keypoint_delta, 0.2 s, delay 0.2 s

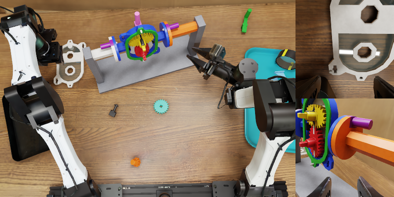R 132 745 420, -86 -6 51, 52 -14 84, 30. L -369 815 427, 2 100 3, 100 -3 6, 58. Camera 908, -2 94 33, 100 2 0

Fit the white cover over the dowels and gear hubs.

R500500500498501497503500504 L500511500505499501496500502
